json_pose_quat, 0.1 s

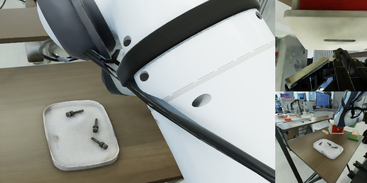R 734 -156 142, 66 -49 -57, 59 81 -1, 11. Camera -97 213 690, 74 -22 -63, -17 -98 15
{"arm": {"position": [0.734, -0.156, 0.142], "rotation": [0.439, 0.271, 0.844, -0.148], "gripper": 0.011}}

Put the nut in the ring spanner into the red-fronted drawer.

{"arm": {"position": [0.734, -0.156, 0.140], "rotation": [0.436, 0.272, 0.845, -0.146], "gripper": 0.000}}
